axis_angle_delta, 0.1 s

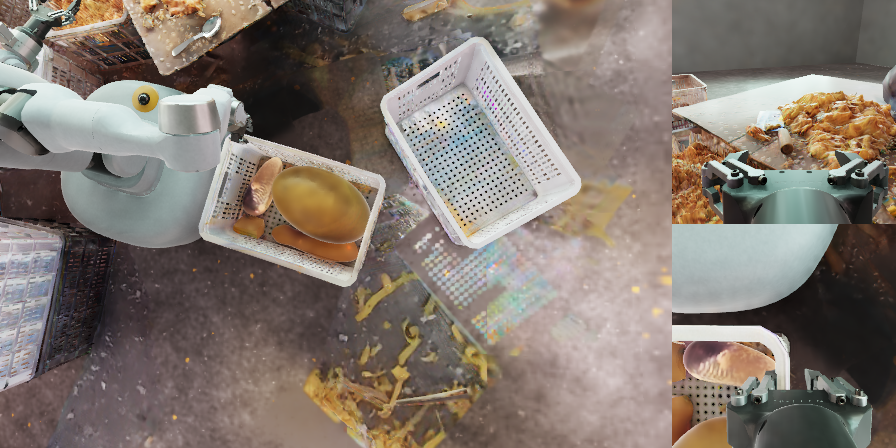R 152 -385 255, -3 10 -99, 100 -5 -4, 33. L 416 201 438, 95 -15 -28, -15 -99 0, 102. Camera -41 -905 1438, -1 14 -99, 26 -96 -14

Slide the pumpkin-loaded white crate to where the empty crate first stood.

right position: -6.0 -0.8 0.2; rotation: -0.18 0.98 0.08 6.7; gripper: 3.0
